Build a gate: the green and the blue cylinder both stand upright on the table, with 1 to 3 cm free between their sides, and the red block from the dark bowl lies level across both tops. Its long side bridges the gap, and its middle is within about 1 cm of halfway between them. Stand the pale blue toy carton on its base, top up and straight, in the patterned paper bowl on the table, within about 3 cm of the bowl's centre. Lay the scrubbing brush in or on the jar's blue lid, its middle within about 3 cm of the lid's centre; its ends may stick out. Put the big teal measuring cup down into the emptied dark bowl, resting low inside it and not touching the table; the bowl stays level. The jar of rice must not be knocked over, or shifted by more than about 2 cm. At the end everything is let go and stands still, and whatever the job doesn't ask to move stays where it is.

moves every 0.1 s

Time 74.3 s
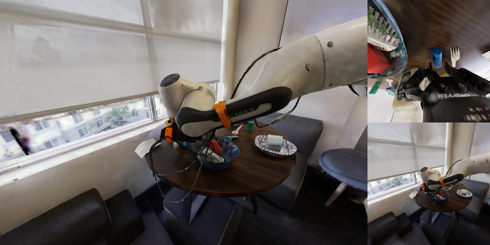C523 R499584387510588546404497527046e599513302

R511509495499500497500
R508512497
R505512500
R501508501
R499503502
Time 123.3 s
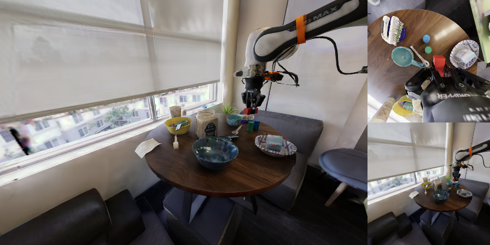C523 R584557401502600499520498402030e648479301

R537511530500485501490
R532513528500486501490
R524520525500489501490
R515524521501491502490
R507522517501493502490
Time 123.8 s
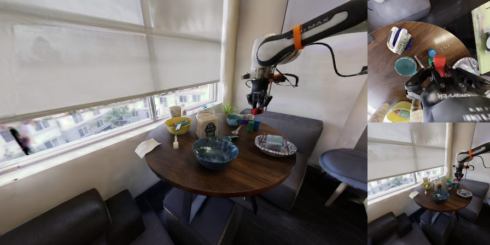C523 R598561410504600497533496406030e648480305

R501523512501495503490
R498521508502496503490
R497520507502497503490
R497518505502497504490
R498515504502497504490
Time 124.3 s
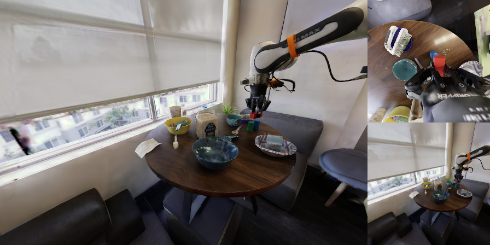C523 R598567411505600497534496406030e647481307

R498514504502497504490
R498513504502498504490
R497514504502498504490
R497514504501498504490
R497511504501498504490
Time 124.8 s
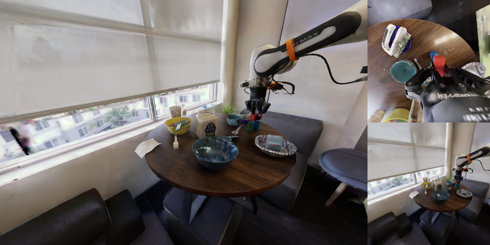C523 R598571411505600497535496406030e647481307

R497509504501498504490
R498506505502498504490
R498505505502498504490
R499504503502498503490
R500503501
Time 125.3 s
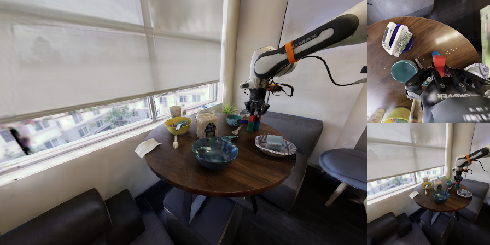C523 R597572412502600499536498407030e647481307

hold
R500499498
R500498498
R500498497
R500498497
R500498497
R500498498
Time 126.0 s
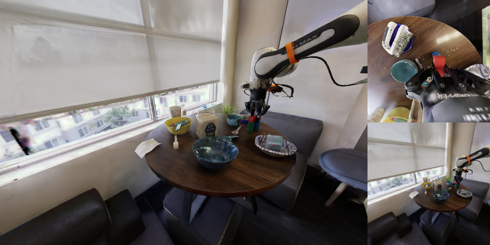C523 R598573412502600499537498407030e647481307

R499499499
hold
hold
hold
hold
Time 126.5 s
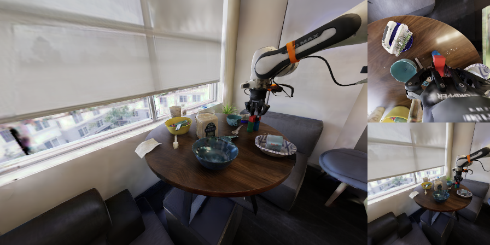C523 R597572412502600499537499407030e647481306

hold
hold
R501500501500500500524
R500500501500500500524
R500500501500500500524
R500500500500500500515
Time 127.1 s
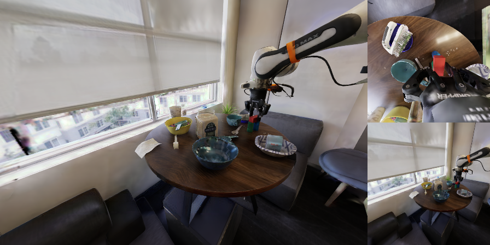C523 R597572412502600499537499407048e647481306

R500493500500500500506
R500486500
R499476500
R500468500
R499460503499497499500
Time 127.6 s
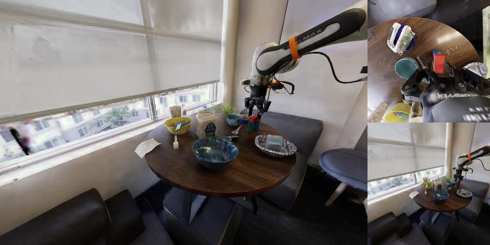C523 R597567413500600501537501407054e648480306

R499456507499494499500
R498465512500486500500
R498477515500480501500
R498490518500477501495
R497497520500475502495
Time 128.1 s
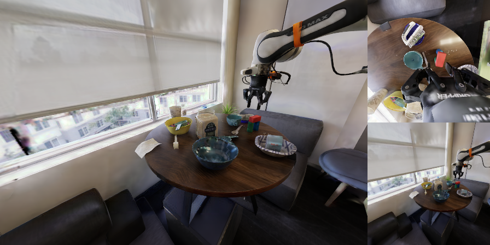C523 R595556417498600504554505416051e648480306

R496501524500475502494
R494502527500474502500
R492503529501474503500
R491503529501474503500
R490503527502474504500
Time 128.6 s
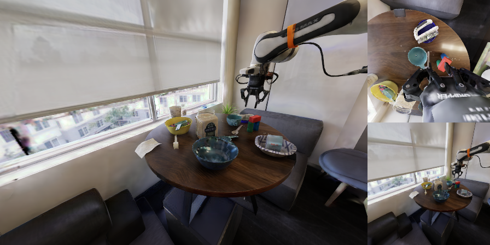C523 R595556422494600505576508435047e647482309

R491503526502474504500
R492502520501481503500
R493503519501486503500
R492504517501489502500
R492505517500490502500
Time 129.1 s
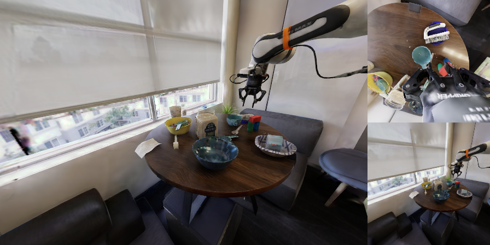C523 R593557428489599505589512456047e646484313

R492506517500490502500
R493505515500492502500
R494506514500492502500
R494507513500491502500
R495506511500493502500
